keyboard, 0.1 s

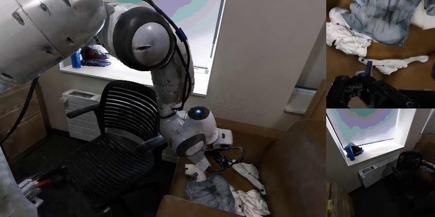R 283 581 604, 43 87 26, -51 0 86, 88. Camera 500, 4 48 88, 100 -8 0

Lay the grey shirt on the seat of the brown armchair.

-
